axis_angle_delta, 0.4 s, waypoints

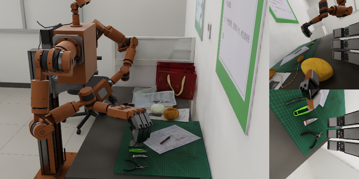R 383 -377 105, 0 -1 -100, -14 99 -1, 54, tips -134 -49 134, -154 -111 132, -132 -141 130, -108 -166 117. L 177 100 56, 84 -54 -11, -49 -82 28, 76, tips -131 53 134, -169 139 128, -143 166 126, -118 191 115. Camera 517 -1776 866, -10 93 -34, 99 10 0

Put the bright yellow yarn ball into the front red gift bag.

right position: 0.0 0.0 0.0; gripper: 5.3; thumb: 0.0 0.0 0.0; index: 0.1 0.1 0.0; middle: 0.0 0.0 0.0; ring: 0.1 0.1 0.0
left position: 0.0 0.1 -0.6; rotation: 0.64 0.67 0.38 0.4; gripper: 7.5; thumb: 0.0 0.0 0.0; index: 0.0 0.0 0.0; middle: 0.0 0.0 0.0; ring: 0.0 0.0 0.0
